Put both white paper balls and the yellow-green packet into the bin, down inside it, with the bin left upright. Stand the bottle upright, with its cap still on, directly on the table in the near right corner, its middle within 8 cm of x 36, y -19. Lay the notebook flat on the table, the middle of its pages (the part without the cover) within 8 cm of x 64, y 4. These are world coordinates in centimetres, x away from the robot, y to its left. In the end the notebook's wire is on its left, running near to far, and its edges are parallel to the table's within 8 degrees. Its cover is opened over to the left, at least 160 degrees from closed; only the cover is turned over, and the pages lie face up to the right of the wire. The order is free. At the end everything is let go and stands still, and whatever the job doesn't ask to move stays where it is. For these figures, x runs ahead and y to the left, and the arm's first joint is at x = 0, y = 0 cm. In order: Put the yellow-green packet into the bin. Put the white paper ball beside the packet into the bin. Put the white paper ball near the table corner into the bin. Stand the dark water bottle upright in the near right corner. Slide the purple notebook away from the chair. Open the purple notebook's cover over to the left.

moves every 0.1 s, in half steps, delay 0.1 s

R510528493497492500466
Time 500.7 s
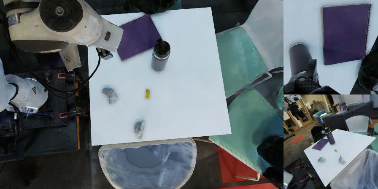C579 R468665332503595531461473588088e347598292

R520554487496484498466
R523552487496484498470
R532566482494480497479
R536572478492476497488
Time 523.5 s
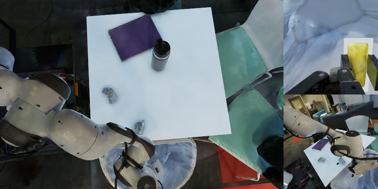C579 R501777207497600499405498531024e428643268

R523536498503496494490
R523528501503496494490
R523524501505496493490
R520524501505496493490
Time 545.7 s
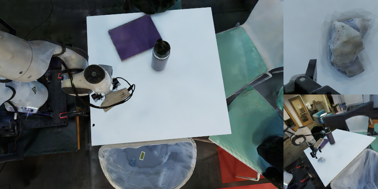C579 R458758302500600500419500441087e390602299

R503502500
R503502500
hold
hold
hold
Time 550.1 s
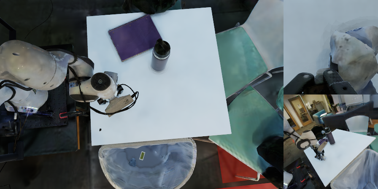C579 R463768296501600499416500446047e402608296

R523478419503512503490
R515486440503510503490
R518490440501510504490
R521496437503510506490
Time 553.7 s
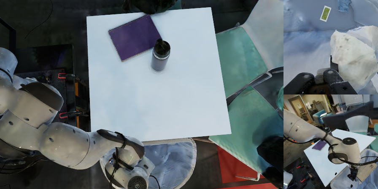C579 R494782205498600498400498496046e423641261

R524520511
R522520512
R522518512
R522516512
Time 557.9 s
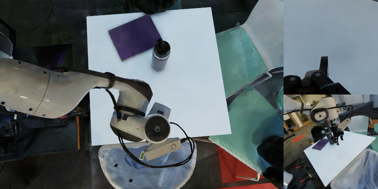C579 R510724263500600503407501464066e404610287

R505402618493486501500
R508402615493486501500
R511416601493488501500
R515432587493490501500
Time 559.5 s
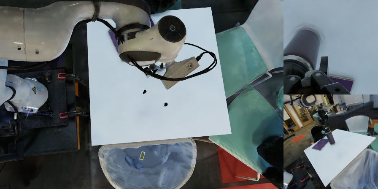C579 R517700318499600503420501440066e402608301

R532502579493494498500
R530502565493496498500
R530504568494496500500
R531504566494496500500
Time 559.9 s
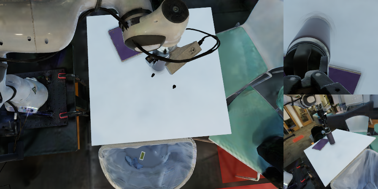C579 R519700330499600503424501436066e405610304

R532504568494496500500
R532506565493498498500
R526506544493500498500
R525504534493502498500
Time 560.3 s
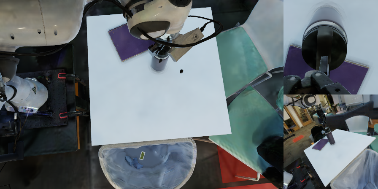C579 R522701340499600502427501432066e409612306

R523504528493502498500
R523502525494502497500
R520502525494502497500
R520502522494502497500
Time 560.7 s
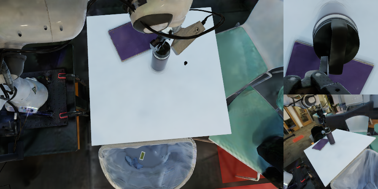C579 R523701344499600502428501431066e411614308

R518502519493502498500
R518504519494504500500
R518504519494504500500
R518504516494504497500
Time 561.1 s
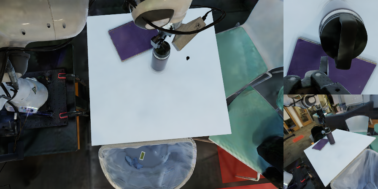C579 R523701348498600502429500430066e412615309

R517504509494504497500
R514504503494504497500
R514502501494506497500
R513502499494506497500
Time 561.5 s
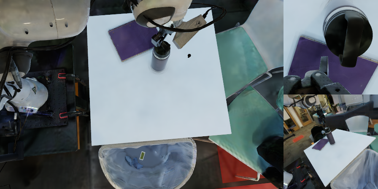C579 R524701349498600503429501429066e413616309

R513502499493506498500
R510502502496504498500
R507502502
R504502502
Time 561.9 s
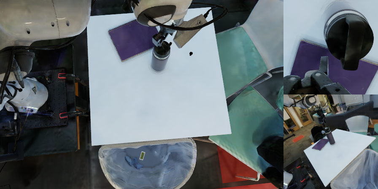C579 R525701349499600500428500431066e414617310

hold
hold
hold
hold
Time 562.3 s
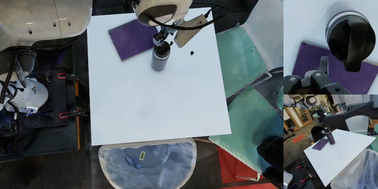C579 R526701349499600500428500431066e415617310

R496522496500510500500
R495540494500518500500
R493544493500518500500
R496550493499514499500
R498546491499510496500
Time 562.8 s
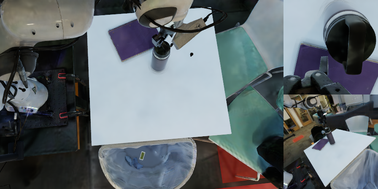C579 R525706349498600500423498437066e415618310

R499542493499508496500
R498536491500506494500
R499524493500504494500
R499522493
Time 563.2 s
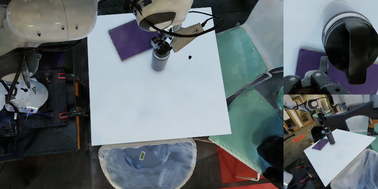C579 R525711349498600500421498439066e416619310

R499520493
R499524493
R499526493
R499526493
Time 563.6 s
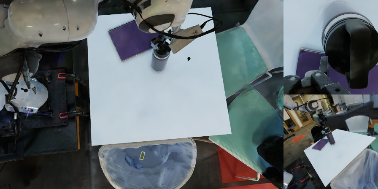C579 R525713349498600500420498440066e416619310

R499520493
R499512493
R499508493499502496460
R500506494499502496460
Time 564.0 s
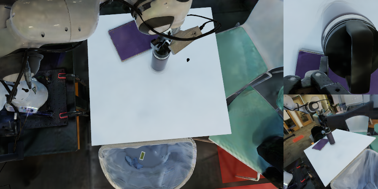C579 R525715349498600500420498440062e417619310

R499504493500502497460
R496502496500500497460
R494498497500500500460
R493494498500500500465
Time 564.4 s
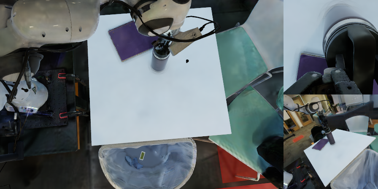C579 R525716348499600500420499440026e417619310

R494492500500500500475
R496492501500500500479
R497492500500500500480
R500492500500500500480
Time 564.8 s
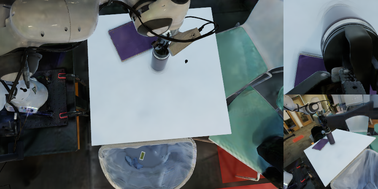C579 R525716348499600499420499440021e416619310

R500492500
R501492501
R501492501
R501492501
R501494499
R501494499
hold
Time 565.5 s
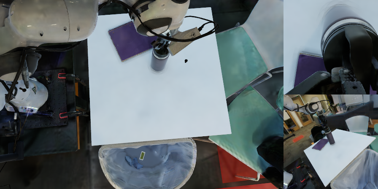C579 R525716348500600499420499440021e416618310

hold
hold
hold
R497466500
R497434497
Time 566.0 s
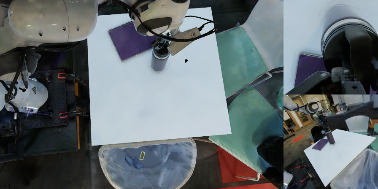C579 R525715347500600499420499440021e415618310

R480430475501506501490
R464440457503510500490
R449460438503514500490
R450484445503510500490
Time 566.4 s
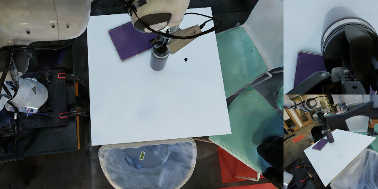C579 R522705343500600499418499443021e410614309

R442498439501512501490
R439504439501512499490
R435504435503514497490
R447504448503512497490
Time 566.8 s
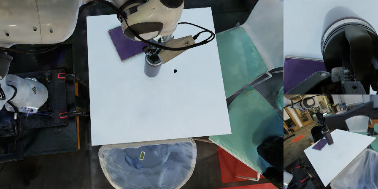C579 R514705334498600498415497448021e403609306

R446500444503512494490
R443500441503514494490
R438500435503516494490
R449500447503512494490
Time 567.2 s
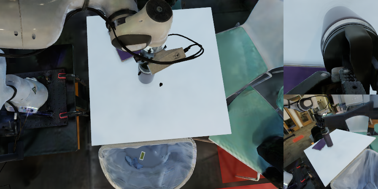C579 R506705324497600499411497454021e395604303

R446500444503512494490
R445500442503512494490
R442500437503514494490
R453498446502512493490
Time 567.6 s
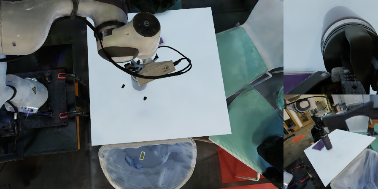C579 R497705315497600499408497460021e387601301

R452498444502512493490
R450496443502512493490
R445498437502514493490
R456498446502510493490
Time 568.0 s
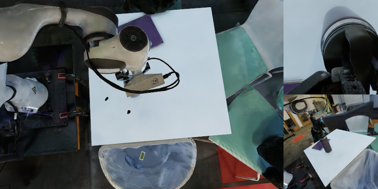C579 R489705306497600499406497467021e379599300

R454496444502510493490
R452496441502510493490
R448496434502512493490
R459496446502510493490
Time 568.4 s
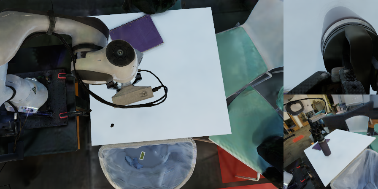C579 R481705297497600499403497474021e371597299

R456494443502508493490
R456494440502508493490
R451494431500510492490
R460496442499508493490
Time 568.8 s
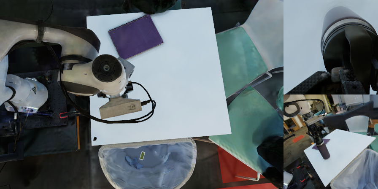C579 R473705288497600500402497481021e364597298

R457494439499506493490
R456494434499506493490
R451494426497508494490
R462494435496506493490
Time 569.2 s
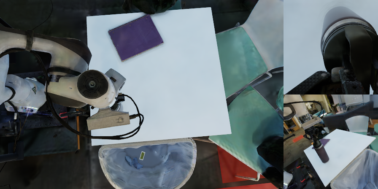C579 R465705279497600502401497488021e358597298

R458494430495506494490
R458492433495506494490
R459492432495506494490
R462492435495504494490
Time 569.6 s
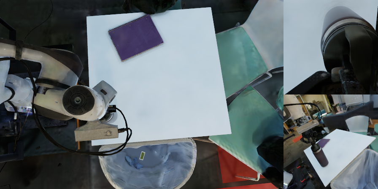C579 R458705271497600502400497495021e352597298

R473492449495502494490
R485504463496500496490
R495514474496498496490
R501520477494496497490
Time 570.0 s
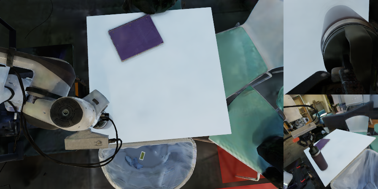C579 R453706266498600502400498499021e348598299

R504520478493494495490
R507518475493494495490
R508516473493496495490
R508516473496496496490
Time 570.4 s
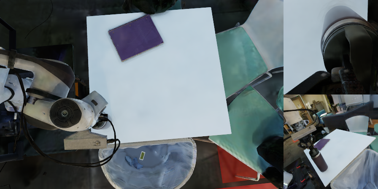C579 R452709266498600502400498499021e348598298

R510518472494496497490
R512514475494496497490
R514510477494494497490
R515504478494494497490
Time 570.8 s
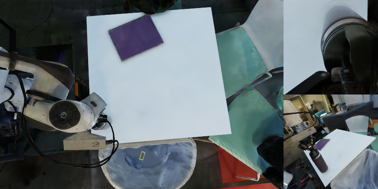C579 R451711265498600502400498499021e348598298

R515502478494494497490
R517500477494494497490
R517500477494494497490
R514500479496496498490
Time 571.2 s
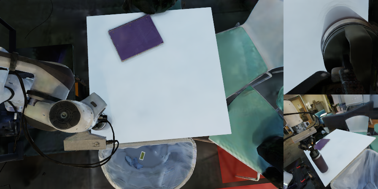C579 R452712264499600501400499498021e349598298

R511500485
R509498492
R507496496
R506496500
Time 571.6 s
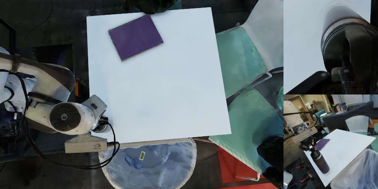C579 R453712262500600500400500497021e350597298

R504498502
R500498503
hold
R497500503
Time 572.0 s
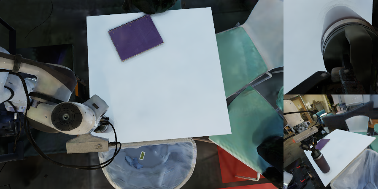C579 R454712262500600500400500496021e351597298

R496506501
R496512501
R496516501
R497520503
R499522501
R499522501
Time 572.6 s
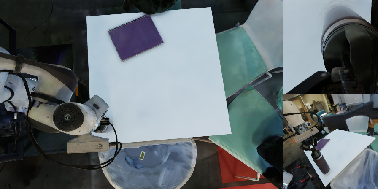C579 R453713262498600500400498497021e352597298

R499518501500500497533
R497514503500500497533
R496510504500500497533
R493510504500500497524
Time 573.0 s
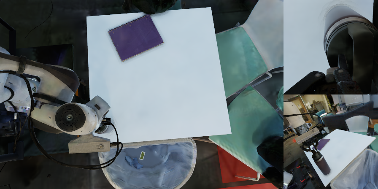C579 R454714262499600500400499497038e353597298

R491512505501500499516
R490512507501500499507
R487512506
R488512505
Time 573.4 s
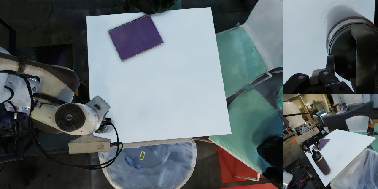C579 R454714262499600500400499497054e353597298

R490510507
R493504504
R496500501
hold
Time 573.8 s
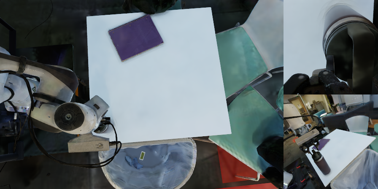C579 R453716262500600500400500497054e353597298

hold
hold
hold
hold
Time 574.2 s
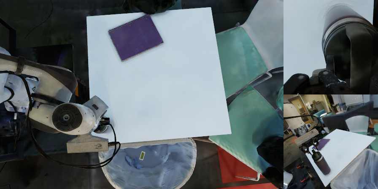C579 R453715262500600500400500496054e351597298

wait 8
R501468501
R501438501
R505408526499500501534
R506388551499498501534
R508410577499498501530
R509442592499498501522
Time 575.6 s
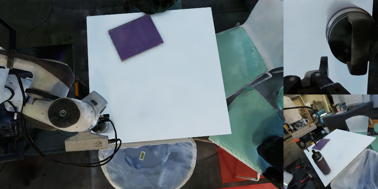C579 R455704267501600500400501494074e347598299

R507472599500498503513
R502488574
R501494572498500504500
R501496575
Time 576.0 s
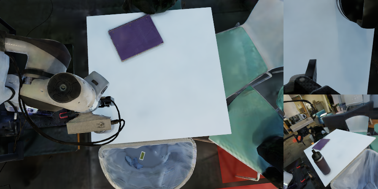C579 R457700280501600501400501490088e344598299

R502496588498500504500
R500496571
R500496574497500503500
R501496575497500503500
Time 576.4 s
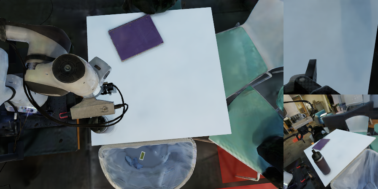C579 R459700292501600501401501488088e344598300

R505496588497500503500
R503498571
R507498572497500503500
R509500575
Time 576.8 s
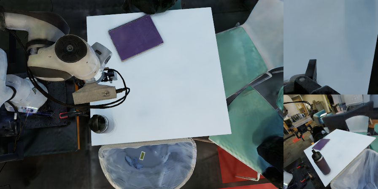C579 R459700304501600501401501485088e344598300

R515500587497500503500
R517500569
R521506573497500503500
R525512578499500501500
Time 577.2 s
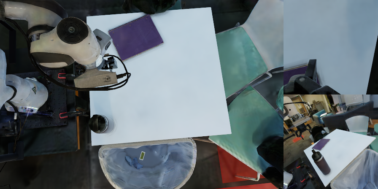C579 R459700314501600500401501483088e345598300

R527518589499498501500
R525516572
R524524573499500501500
R525530575499500501500
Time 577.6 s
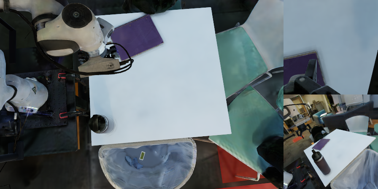C579 R460703326501600500402501480088e350597301

R526538585499500501500
R522532569
R522538572500500503500
R524544573500498503500
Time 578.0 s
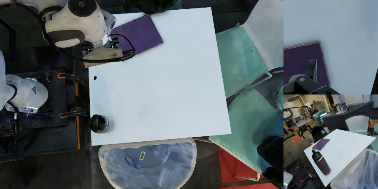C579 R462708335501600500402501478088e356597303

R525550580
R521542567
R521544570499500501500
R524546573499498501500
